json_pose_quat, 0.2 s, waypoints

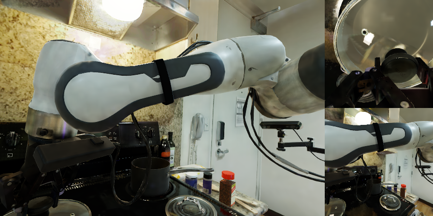R 727 321 198, 23 -1 -97, 2 100 -1, 55. Camera 344 513 418, 47 -88 1, -88 -47 5
{"arm": {"position": [0.727, 0.321, 0.198], "rotation": [0.113, 0.008, 0.993, -0.005], "gripper": 0.055}}

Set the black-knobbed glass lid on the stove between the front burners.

{"arm": {"position": [0.728, 0.320, 0.202], "rotation": [0.111, 0.007, 0.994, -0.003], "gripper": 0.015}}
